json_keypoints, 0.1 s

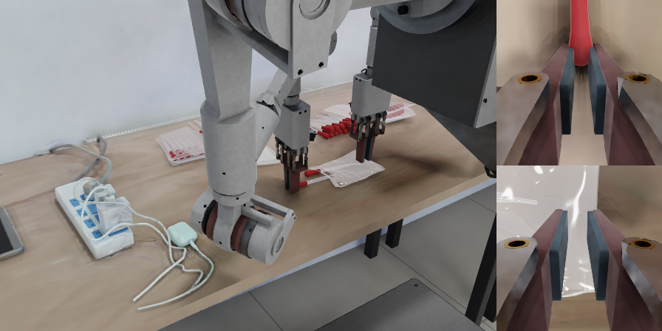R 315 -119 29, -1 1 -100, -2 -100 -1, 12. L 318 79 17, 0 -7 -100, -100 7 -1, 8. Camera -372 612 569, 74 -45 -50, -53 -85 -1
{"right": {"points": [316.4, -120.6, 148.8, 315.8, -103.0, 29.0, 315.0, -135.2, 28.6]}, "left": {"points": [317.5, 88.1, 136.5, 303.6, 80.3, 16.7, 331.9, 78.3, 17.0]}}

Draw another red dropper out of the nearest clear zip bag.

{"right": {"points": [316.4, -120.4, 148.8, 315.6, -103.1, 29.0, 314.8, -135.3, 28.7]}, "left": {"points": [317.7, 98.9, 138.0, 305.9, 90.4, 18.3, 329.5, 88.7, 18.4]}}
